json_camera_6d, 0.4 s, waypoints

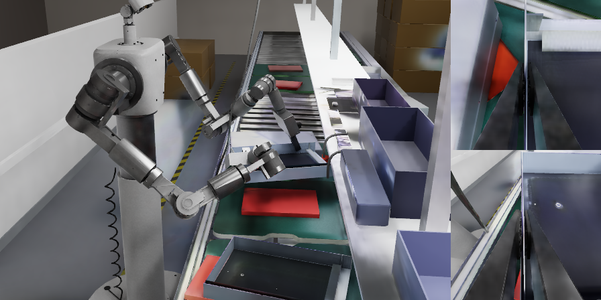R 64 65 1917, -17 22 96, 98 -7 19, 3. L 301 -12 2156, 41 82 39, 20 33 -92, 3. Camera 872, 0 -94 -34
{"right": {"position": [0.064, 0.065, 1.917], "rotation": [-0.106, -0.973, 0.206, 0.979, -0.066, 0.191], "gripper": 0.003}, "left": {"position": [0.301, -0.012, 2.156], "rotation": [0.888, -0.458, 0.029, 0.202, 0.333, -0.921], "gripper": 0.003}}

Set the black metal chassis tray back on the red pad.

{"right": {"position": [0.038, 0.127, 1.907], "rotation": [-0.004, -0.976, 0.216, 1.000, 0.000, 0.018], "gripper": 0.000}, "left": {"position": [0.318, 0.067, 2.100], "rotation": [0.909, -0.397, -0.129, 0.017, 0.343, -0.939], "gripper": 0.000}}
